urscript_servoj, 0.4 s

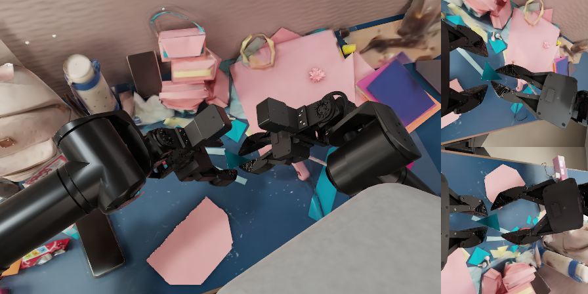R joints -9 -27 26 -127 27 58 75, 380 -68 134, 17 59 -79, 96 -27 0, 23. L joints -65 41 -81 -113 52 51 -18, 392 -37 138, 7 -61 -79, -99 -12 0, 65. Camera 151 58 873, 34 -11 -93, -31 -95 0
servoj([-0.1549, -0.4760, 0.4526, -2.2192, 0.4710, 1.0140, 1.3176]) # right
rq_move(192) # right
servoj([-1.1305, 0.7156, -1.4066, -1.9740, 0.8993, 0.8867, -0.3126]) # left
rq_move(75) # left

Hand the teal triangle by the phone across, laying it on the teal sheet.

rq_move(209) # right
servoj([-1.1599, 0.7580, -1.3800, -2.0287, 0.9387, 0.9209, -0.3207]) # left
rq_move(73) # left
